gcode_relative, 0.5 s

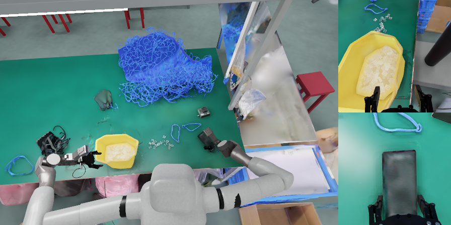R 401 -305 23, 45 15 -88, 50 -86 11, 69. L 287 409 202, 16 -72 -67, -98 -22 0, 70. Camera -81 15 1359, 50 -3 -87, -7 -100 0

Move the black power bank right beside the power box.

T1 G91 G1 X-3.9 Y-0.6 Z14.5 A-0.1 B0.1 C-0.1 S70.2
T2 G91 G1 X0.0 Y0.0 Z0.0 A0.0 B0.0 C0.0 S70.2
